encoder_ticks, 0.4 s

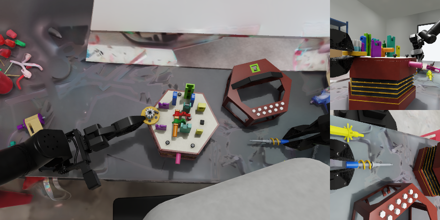R joints -35 -66 75 -66 -32 -20 59, 315 -343 34, -6 65 -76, 98 -10 -16, 13. L joints -54 51 -112 -72 -44 -17 61, 381 114 131, 35 -94 0, -1 0 -100, 9. Camera 151 56 914, 31 -2 -95, -5 -100 0
1646,1296,2898,1293,1689,1819,2720,13,1436,2624,770,1229,1543,1855,2744,9

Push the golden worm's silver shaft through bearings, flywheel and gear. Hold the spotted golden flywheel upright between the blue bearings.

1645,1291,2897,1284,1688,1821,2717,0,1436,2624,770,1229,1543,1855,2744,0
